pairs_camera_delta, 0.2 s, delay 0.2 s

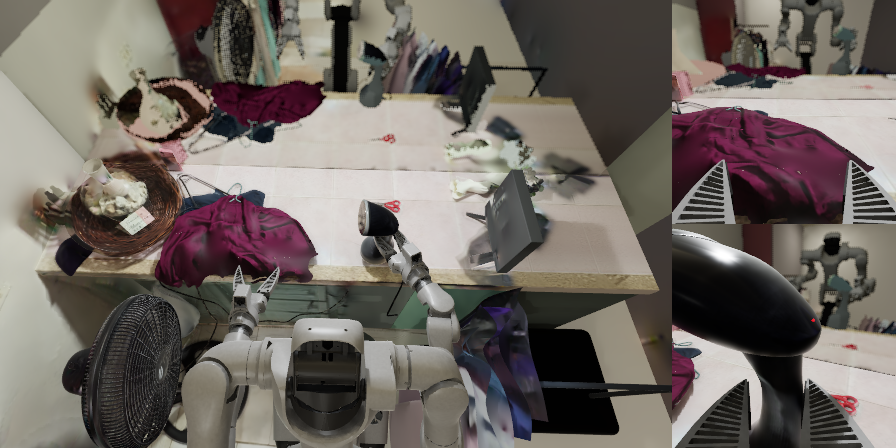R 168 30 1228, -40 -63 66, 91 -35 21, 58. L -260 155 1176, 4 -61 79, 100 3 -3, 119. Camera 1278, 1 -48 -88

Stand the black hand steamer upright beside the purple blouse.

R: position x=+0 y=+10 z=+18 grip=-40 | L: grip=-1
